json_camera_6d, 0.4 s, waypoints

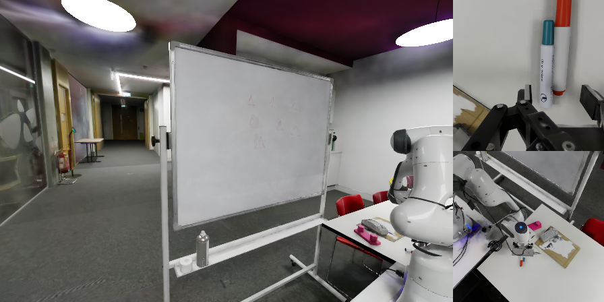R 1032 503 980, -3 99 14, -42 12 -90, 60. Camera 659, 3 -99 -14
{"arm": {"position": [1.032, 0.503, 0.980], "rotation": [0.908, 0.084, -0.411, -0.419, 0.118, -0.900], "gripper": 0.060}}

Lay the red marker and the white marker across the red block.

{"arm": {"position": [1.030, 0.554, 0.988], "rotation": [0.916, 0.087, -0.392, -0.400, 0.109, -0.910], "gripper": 0.060}}
